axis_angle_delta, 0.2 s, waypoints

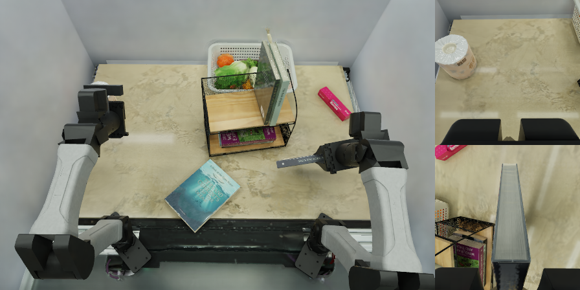R 203 -271 222, 45 -1 -89, -88 -20 -44, 17. L 295 309 216, 73 1 -69, 1 -100 -1, 0. Camera -158 14 939, 49 0 -87, 1 -100 1

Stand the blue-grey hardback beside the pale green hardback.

right position: -0.2 0.1 4.1; rotation: -0.62 -0.41 0.67 25.7; gripper: 0.0
left position: 0.0 0.0 0.0
